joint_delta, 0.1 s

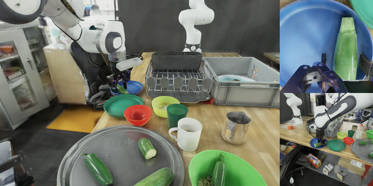R joints 20 68 9 -59 -9 127 -66, 693 336 22, 0 1 -100, -100 -8 0, 61. Camera 291 -353 408, 54 70 -46, 77 -63 -5

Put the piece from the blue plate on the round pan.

R500500500500500500500498
